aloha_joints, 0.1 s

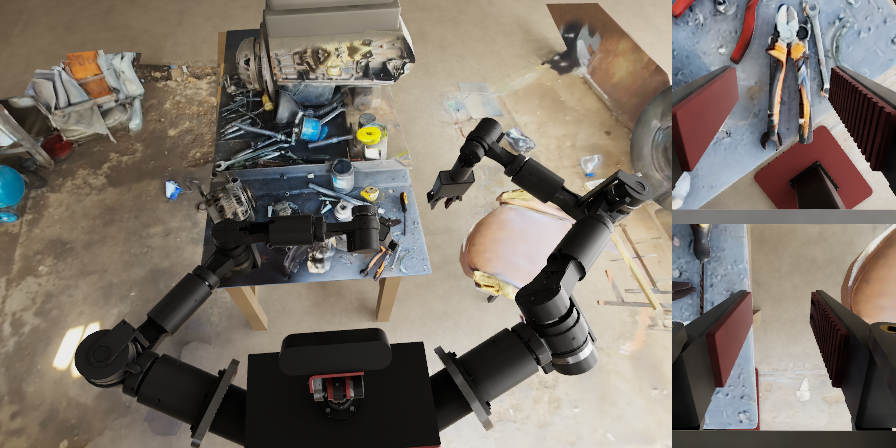R joints -45 29 63 -99 75 94 48, 544 -367 130, 21 -1 -98, 0 -100 1, 39. L joints -4 104 -20 -55 -67 81 -57, 418 -155 130, 25 -20 -95, -60 -80 1, 59. Camera -162 -6 1271, 50 -1 -87, -7 -100 -2
[-0.076, 1.820, -0.358, -0.965, -1.162, 1.411, -0.990, 0.69, -0.790, 0.498, 1.105, -1.733, 1.304, 1.636, 0.846, 0.45]

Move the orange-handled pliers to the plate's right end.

[-0.139, 1.754, -0.423, -1.048, -1.206, 1.510, -1.002, 0.71, -0.790, 0.498, 1.105, -1.733, 1.304, 1.636, 0.846, 0.47]
